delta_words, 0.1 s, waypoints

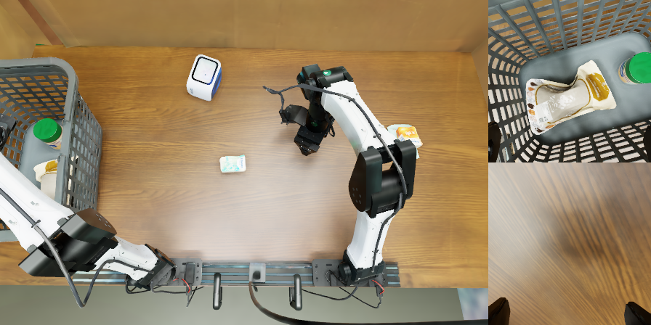R 204 806 343, 7 99 -14, 53 8 85, 71. L -508 575 215, -48 87 8, 17 1 98, 97. Camera 914, 1 94 33, 100 -1 0

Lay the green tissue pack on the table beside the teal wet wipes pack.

R left 86 up 3 near 11 tipaway 1 ccw 9 tipleft 2 open 5 L right 1 near 1 tipaway 0 open 1
